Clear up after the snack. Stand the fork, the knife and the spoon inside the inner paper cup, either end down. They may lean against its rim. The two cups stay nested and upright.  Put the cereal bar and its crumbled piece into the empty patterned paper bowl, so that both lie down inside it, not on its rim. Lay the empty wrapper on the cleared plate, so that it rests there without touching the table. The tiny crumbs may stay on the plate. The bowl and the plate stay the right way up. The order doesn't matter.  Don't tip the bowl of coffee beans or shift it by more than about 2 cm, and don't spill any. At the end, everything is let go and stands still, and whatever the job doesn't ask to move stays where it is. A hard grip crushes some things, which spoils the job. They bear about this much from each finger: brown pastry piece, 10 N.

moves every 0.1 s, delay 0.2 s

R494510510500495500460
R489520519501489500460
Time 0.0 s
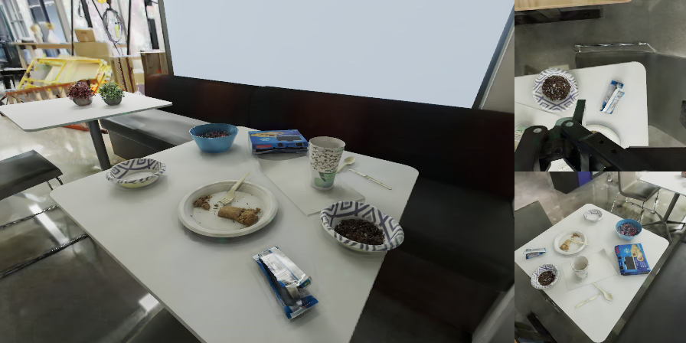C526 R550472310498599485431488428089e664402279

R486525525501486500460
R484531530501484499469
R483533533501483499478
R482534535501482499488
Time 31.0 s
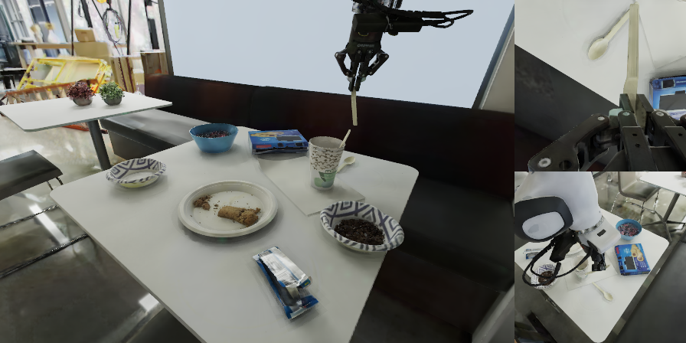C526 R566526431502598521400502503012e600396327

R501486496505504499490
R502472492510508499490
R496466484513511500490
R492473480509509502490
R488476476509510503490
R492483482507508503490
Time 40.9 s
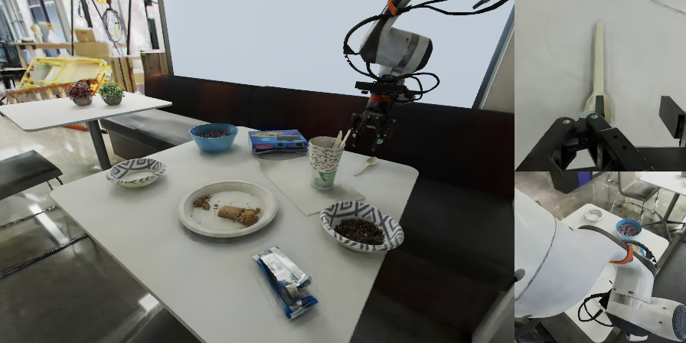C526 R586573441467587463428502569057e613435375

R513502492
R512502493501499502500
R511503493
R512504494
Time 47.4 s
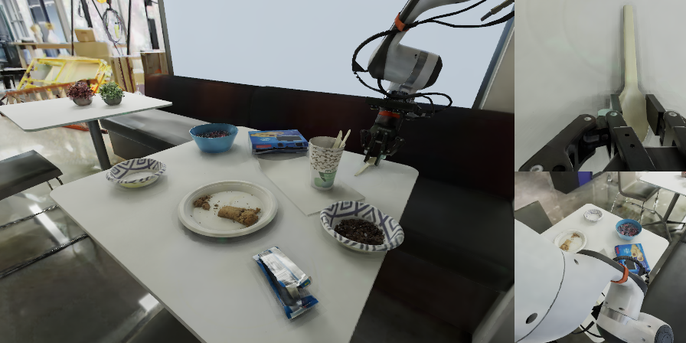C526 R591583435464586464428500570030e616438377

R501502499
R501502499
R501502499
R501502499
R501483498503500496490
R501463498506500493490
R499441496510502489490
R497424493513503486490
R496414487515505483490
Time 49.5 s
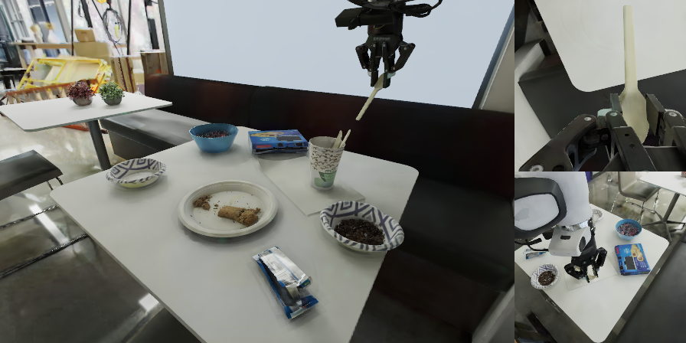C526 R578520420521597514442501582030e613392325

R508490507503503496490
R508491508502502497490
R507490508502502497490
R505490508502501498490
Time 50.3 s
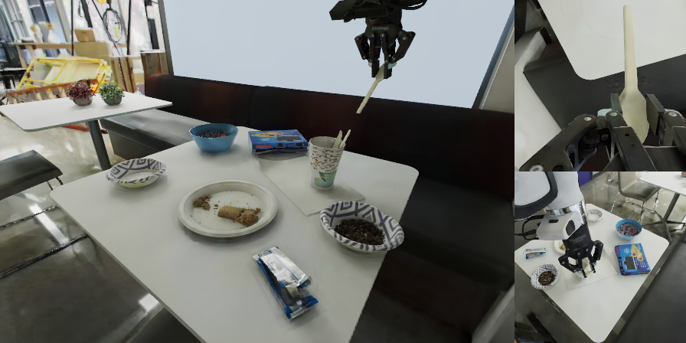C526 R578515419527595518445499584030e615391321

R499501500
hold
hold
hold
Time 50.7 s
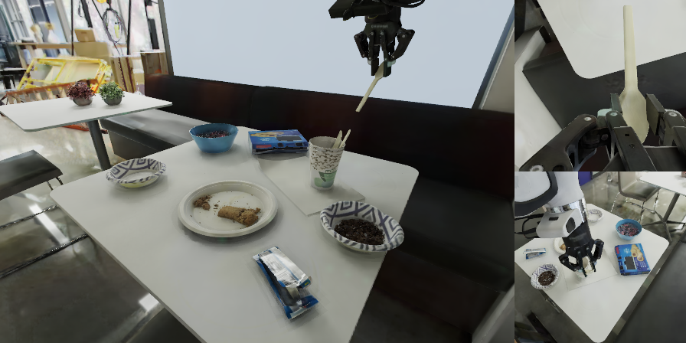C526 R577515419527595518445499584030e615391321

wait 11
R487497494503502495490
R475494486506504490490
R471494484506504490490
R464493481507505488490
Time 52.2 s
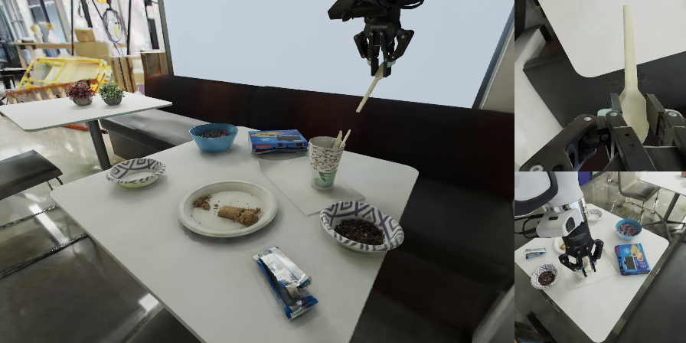C526 R577515419529594519446500584030e614391321

R464493481507505486490
R465493482508506486490
R461496482508506484490
R460498482509507483490
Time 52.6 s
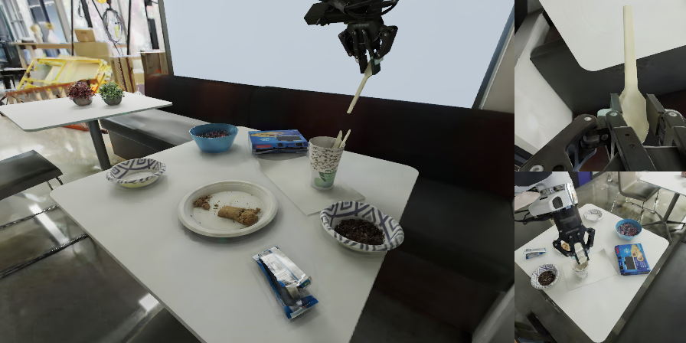C526 R566512412542588524450500586030e609392321

R463500485508506484490
R468514489508505484490
R474528493507505484490
R481532496506504485490
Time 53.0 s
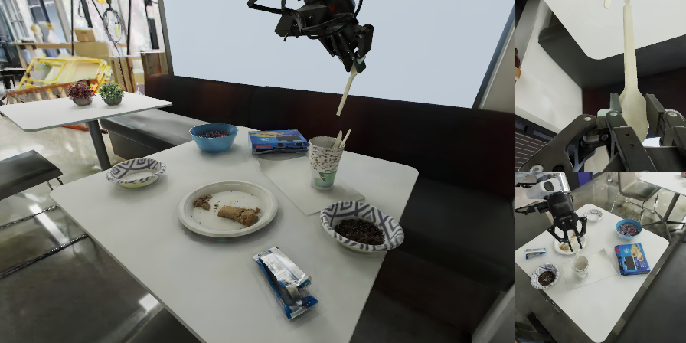C526 R555511406556578529455500589030e598396323

R485539499506503487490
R487542500505502488490
R488544499505501489490
R491533500504501492490
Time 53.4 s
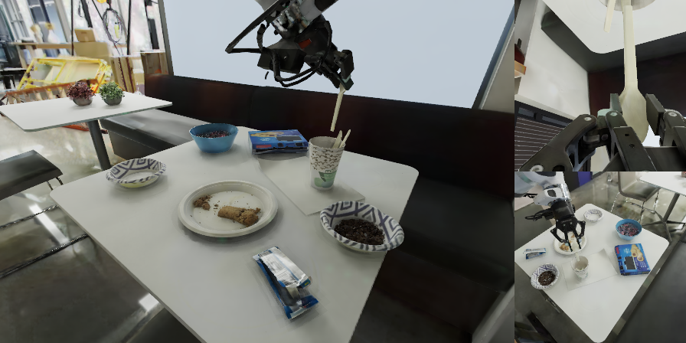C526 R550521403567567531458500591030e585404327

R492534500503500493490
R493536500503500495490
R493540500503500495490
R494532500502500496490
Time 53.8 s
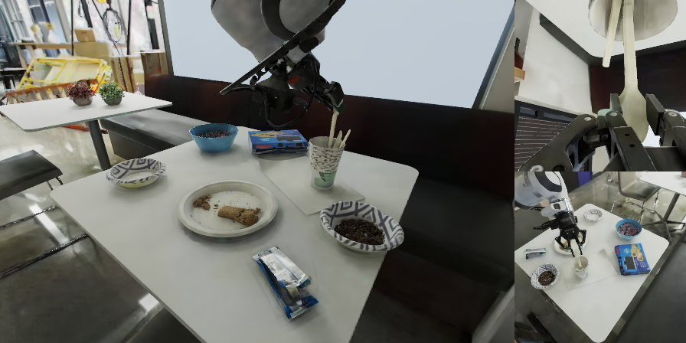C526 R548533403572561533458501591030e575413330

R494536501
R494539502
R495530502
R495519502501499501518e488513496
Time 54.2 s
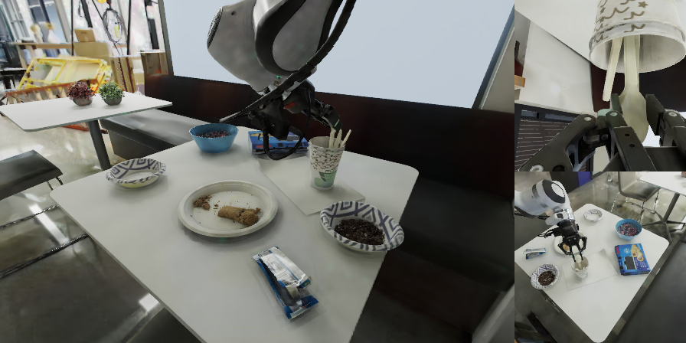C526 R548544402575557533459501591030e568420332

R495508502500499501518e493506494
R495501502500499501518
R496500501500499501512
R497500500
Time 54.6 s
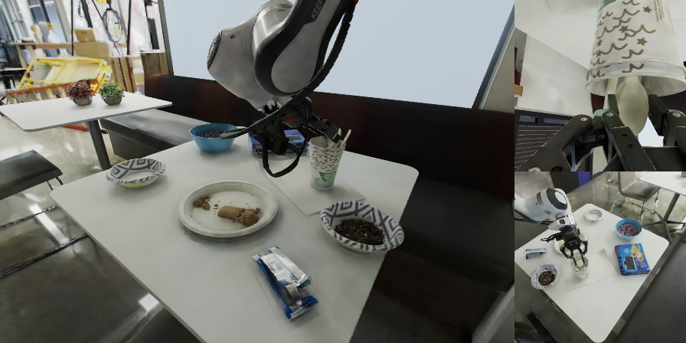C526 R548550403576556534459501591039e565425333

R498501499
R500501498
R501502498
R502501499
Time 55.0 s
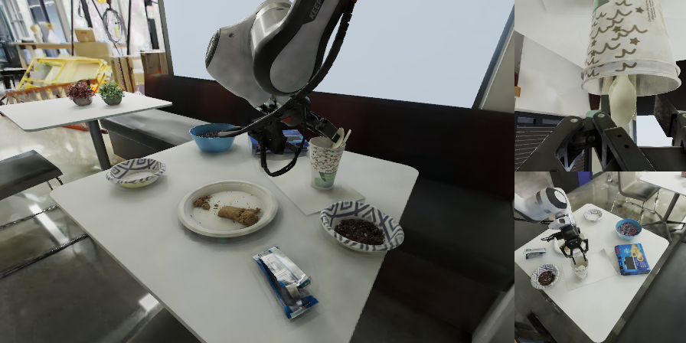C526 R547550403575557535458499591048e565425332

R502501499
hold
hold
R489487493499501501500
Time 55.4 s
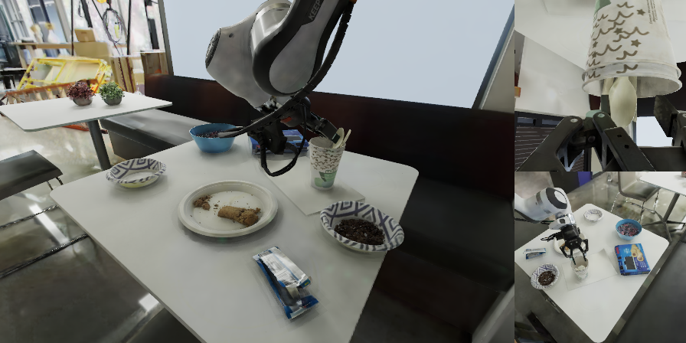C526 R547550403575557534458500591048e564425332

R477473488499502502500
R465476482498506506509
R458482478497510508509
R463490479497511508508
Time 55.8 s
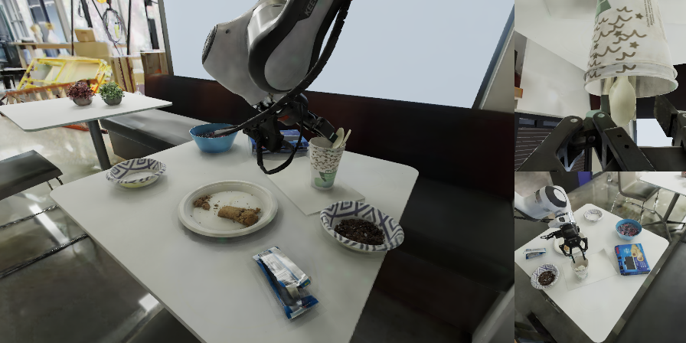C526 R543548401574559533459500591048e564425331

R465501481496513509500
R465510481496515510500
R470513485497514508500e490517505
R468516485498515509500e489519505
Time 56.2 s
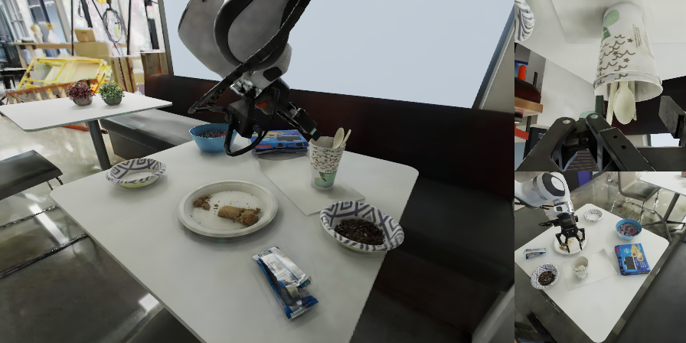C526 R532546395570568524468500595057e564424330

R465519485499516510500
R468516488500514509500
R465517487501514510500
R462519485501516512500
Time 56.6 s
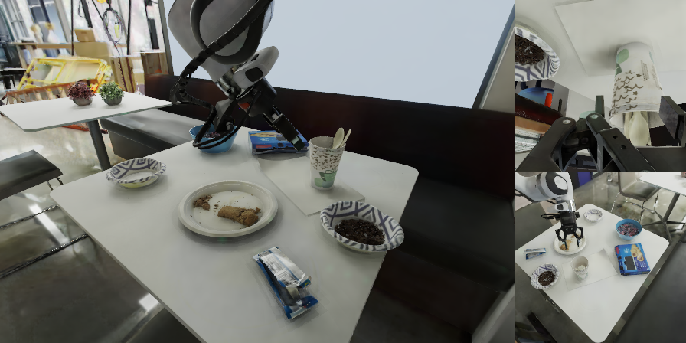C526 R523551389564576511481502598057e562428331

R466517486501514510500e491515498
R464518485501515511500e490515496
R462519484501516512500
R467516487502514510500
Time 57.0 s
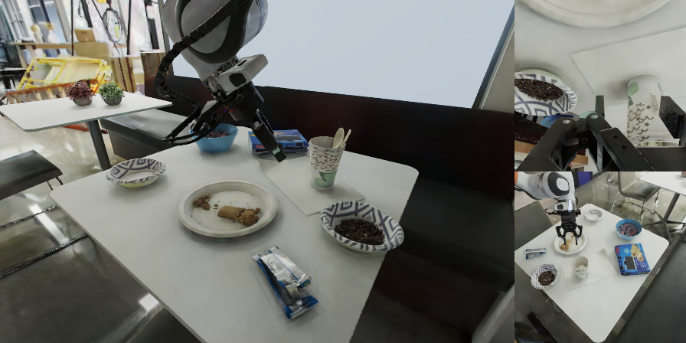C526 R513556384556583502493502600057e560431331

R467517486502515510500
R464518485503516511500e489513490
R468516487502514509500e489512487
R467516486503514509500
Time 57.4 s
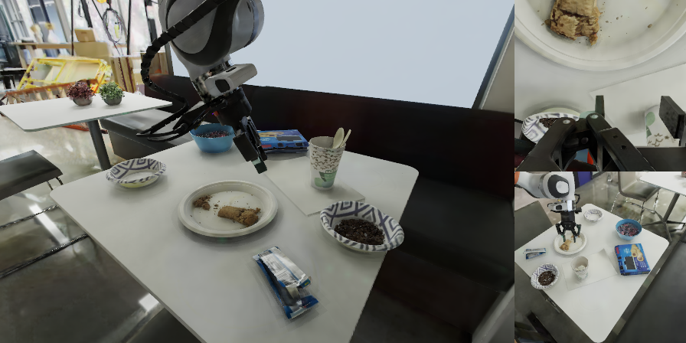C526 R503561379544589496506502600057e558433330

R467517485504514509500
R469517486504514509500
R480512491503511505500e490511484
R484510493502510504500e489511481
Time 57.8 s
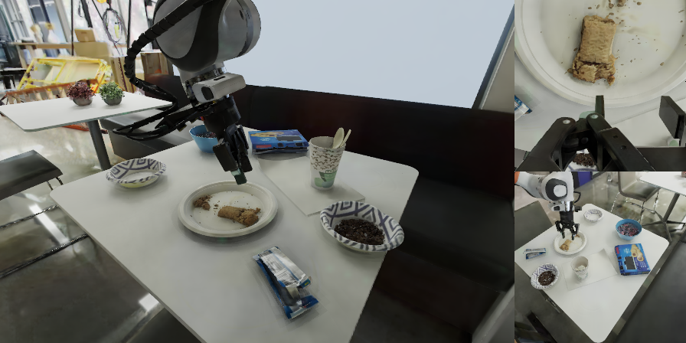C526 R493565374533594493518501598057e556436326

R485509494503509504500
R484509493503507504500
R486509493502506503500
R490508494501506502500e492511484
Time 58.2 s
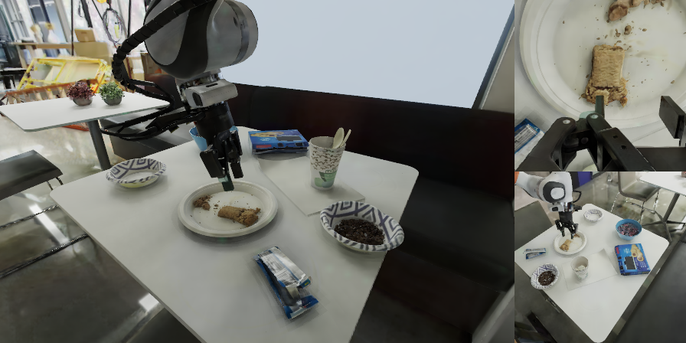C526 R487568372526596492527501596057e553438321

R492507495501506502500e491512482
R491507496502505502500
R491508494502504502500
R492508495501504501500
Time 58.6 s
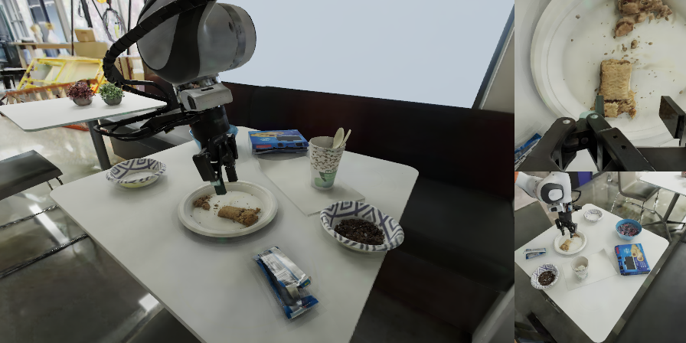C526 R484569370522597492532501595057e552439318

R496507497500504501500e495510490
R499505499500503500500e495509492
R499504499
R500504497
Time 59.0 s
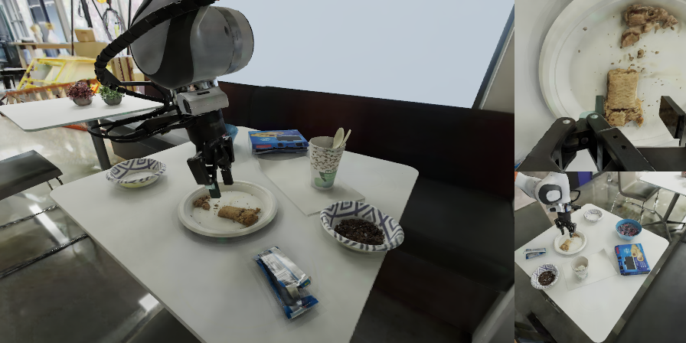C526 R482571369519598493534500594057e551441314

R501504497
R501504498
R501503498
R501502498
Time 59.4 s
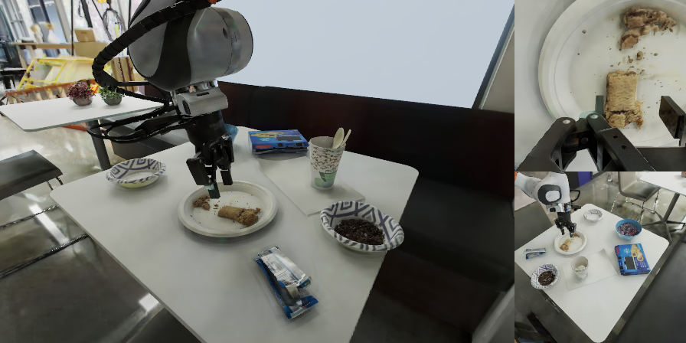C526 R481571369519598494534500594057e550442313

hold
hold
hold
hold
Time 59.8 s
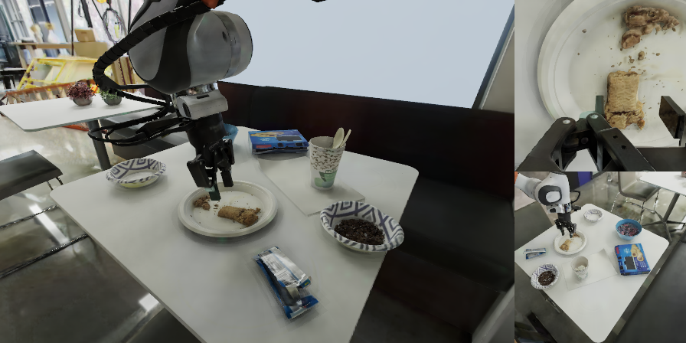C526 R482572369519598493534500594057e550443313

hold
hold
hold
R499508500500499500500
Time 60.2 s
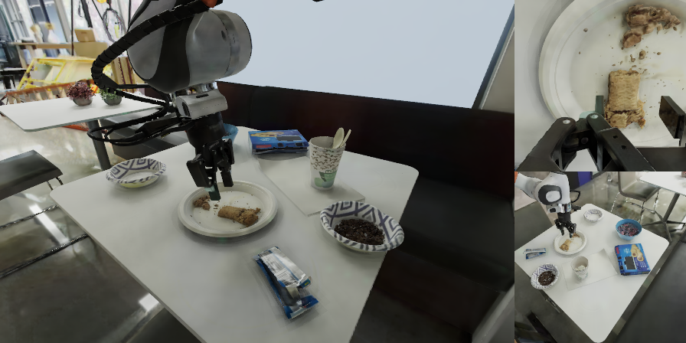C526 R482572369520598493534500594057e550443313

R499516499500497500500
R498516499500496500500
R498519498499496500500e493518493
R497518498499496501500e493518491
R498517499500496501500
R499513500501496500500
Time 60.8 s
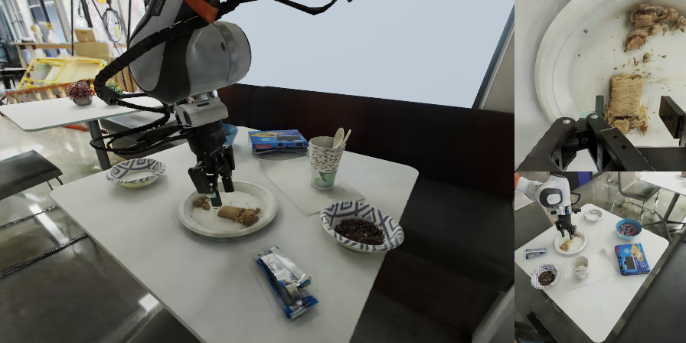C526 R482576368520598492534501594057e549446312

R500511500501496500500
R500509501501497500500
R500509502501497501500e496512488
R500507502501497501500e496511487
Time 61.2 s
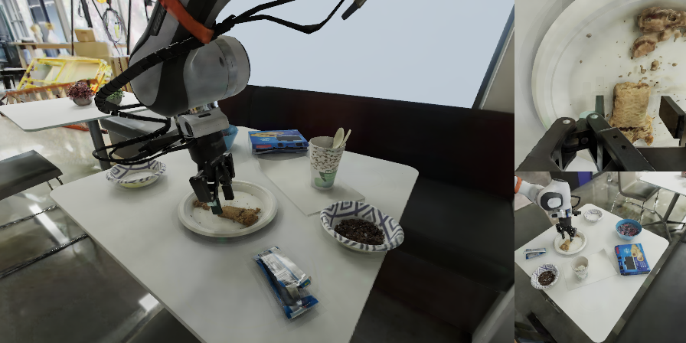C526 R482580368521597492532501595057e547450311

R500506502502497500500
R501506500502497500500
R500504500501497500489
R501502501501498500489
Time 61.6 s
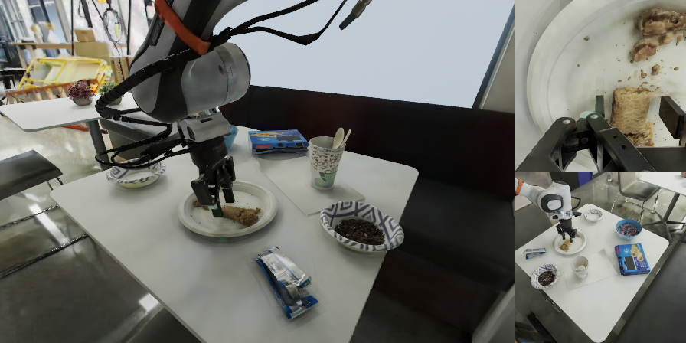C526 R482582368520598492532501595057e547452309

R500500502501498500490
R500499502
hold
hold
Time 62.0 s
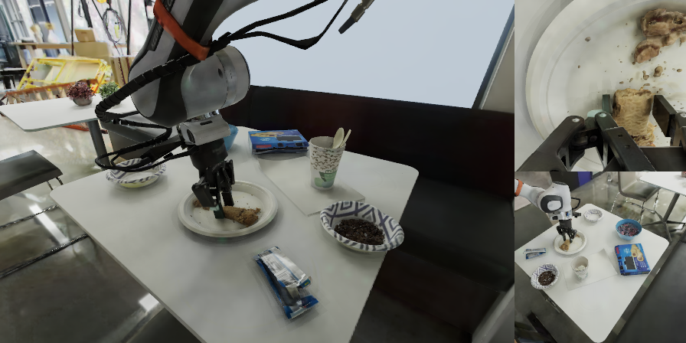C526 R482583368520598493531501595045e546453308

hold
hold
hold
hold
hold
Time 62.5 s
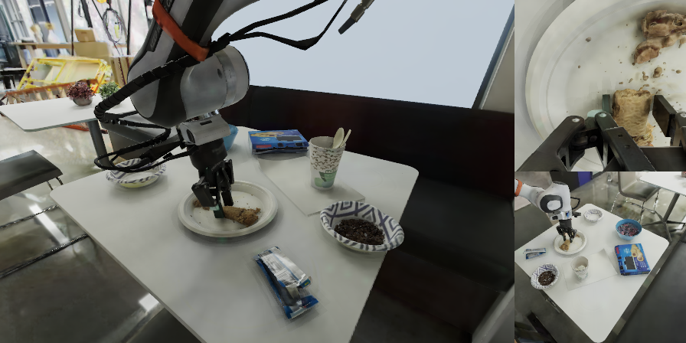C526 R482583368521598493530500595045e546453308

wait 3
R501500500500500500494
R501500500500500500494
R501500500500500500495
hold
hold
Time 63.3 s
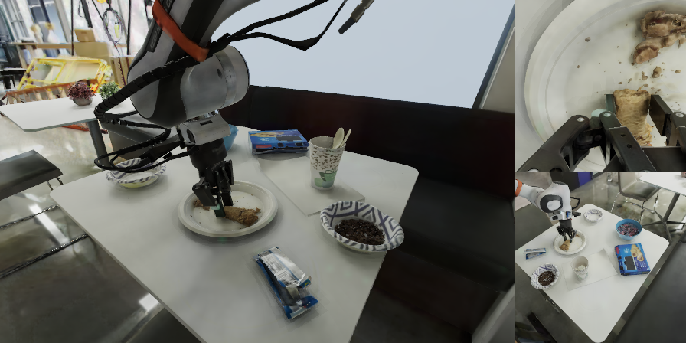C526 R482583368521598494530500595039e546453308

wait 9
R500500499500500500506
R500500499500500500506
R500500499500500500505
hold
hold
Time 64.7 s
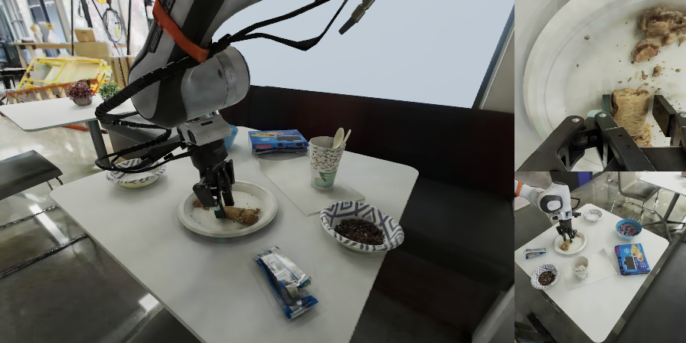C526 R483583368521598494530500595045e546453308

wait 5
R499499500500500501493
R499499500500500501493
R499499500500500501495
hold
hold
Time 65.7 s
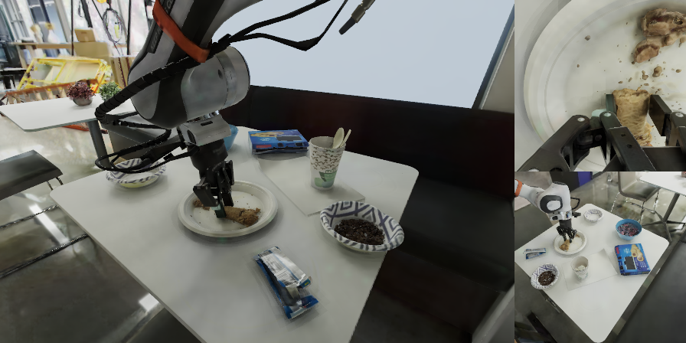C526 R483583368521598494530500596039e546453308

hold
hold
hold
hold
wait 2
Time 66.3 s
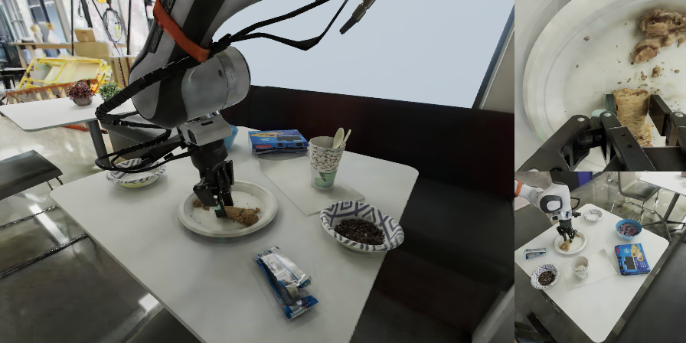C526 R483583368520598494529500596039e546453308

hold
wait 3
R500501501500500500506
R500501501500500500506
R500501501500500500505
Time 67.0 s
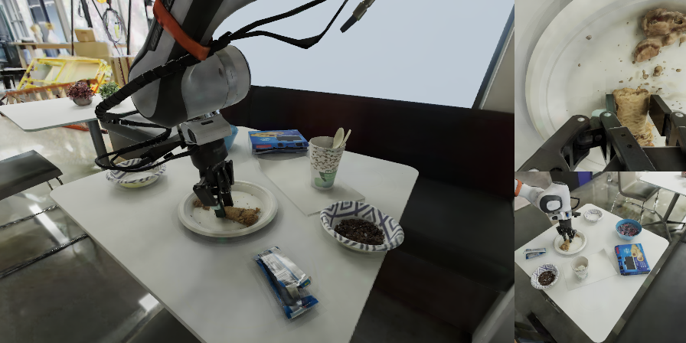C526 R483583368520598494530500596039e546453308

hold
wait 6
R500501500500500500493
R500501500500500500493
R500501500500500500494
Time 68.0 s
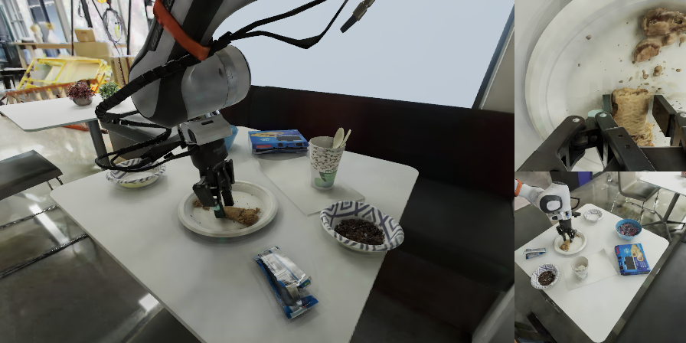C526 R483583368520598494530500596045e546453308

hold
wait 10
R500500501500500500506
R500500501500500500506
R500500501500500500505
